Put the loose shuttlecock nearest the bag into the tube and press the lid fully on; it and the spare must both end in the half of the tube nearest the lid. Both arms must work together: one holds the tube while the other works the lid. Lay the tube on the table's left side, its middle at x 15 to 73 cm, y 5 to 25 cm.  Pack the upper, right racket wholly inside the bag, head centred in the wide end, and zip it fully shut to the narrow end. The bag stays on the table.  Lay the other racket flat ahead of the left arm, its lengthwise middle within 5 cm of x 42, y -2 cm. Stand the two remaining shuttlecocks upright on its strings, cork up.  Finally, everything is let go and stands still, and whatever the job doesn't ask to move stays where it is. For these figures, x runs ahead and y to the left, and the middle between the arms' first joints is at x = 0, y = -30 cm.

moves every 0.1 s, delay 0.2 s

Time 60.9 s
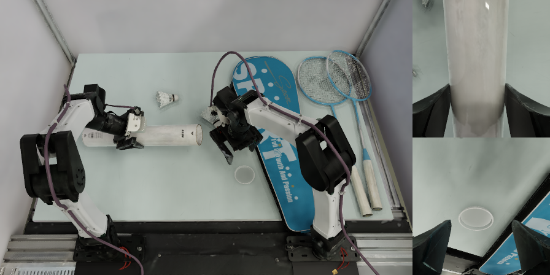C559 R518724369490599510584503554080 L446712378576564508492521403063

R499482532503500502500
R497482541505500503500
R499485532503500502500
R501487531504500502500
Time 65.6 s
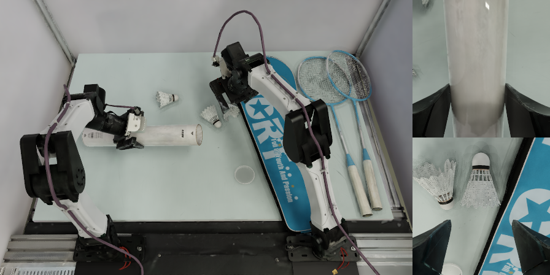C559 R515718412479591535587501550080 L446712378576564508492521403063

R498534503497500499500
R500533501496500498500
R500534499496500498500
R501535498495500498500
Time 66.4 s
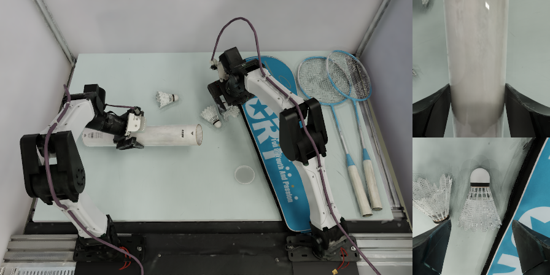C559 R514725415478591536587501550080 L446712378576564508492521403063

R503522495497500498500
R503522494496500498500
R503521494496500498500
R503517496497500499500
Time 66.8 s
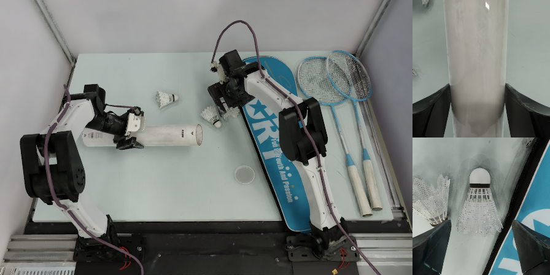C559 R514727415478591536587501550080 L446712378576564508492521403063

R502516496497500499500
R502516495497500498495
R501514496497500499495
R501512497497500499494
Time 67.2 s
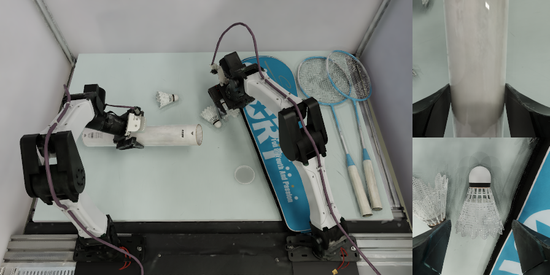C559 R514729414479591536587501550079 L446712378576564508492521403063

R501511498498500499494
R501508498498500499494
R501503498499500499494
R501499500500500500494
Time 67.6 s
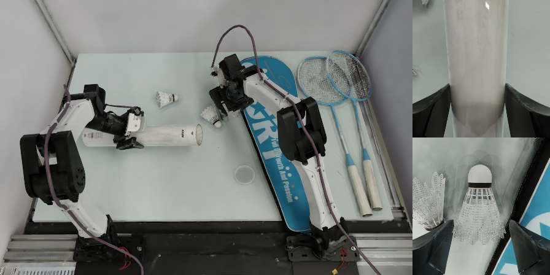C559 R515732414480592534587501550071 L446712378576564508492521403063

R500498500500500500494
R500498500500500500494
R500498500500500500494
R500498500500500500494
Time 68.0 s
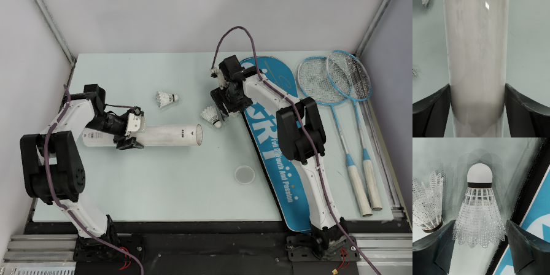C559 R515732413480592533587501550063 L446712378576564508492521403063

R500498500500500500494
R500498500500500500494
R500498500500500500494
R500498500500500500495
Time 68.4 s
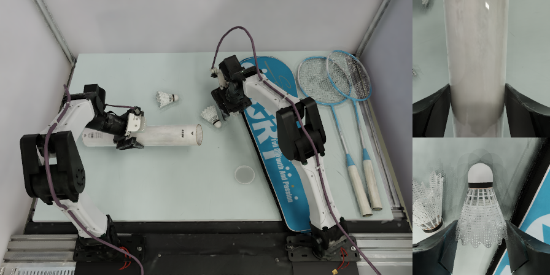C559 R515732413480592533587501550056 L446712378576564508492521403063

R500498500500500500495
R500498500500500500507
hold
hold
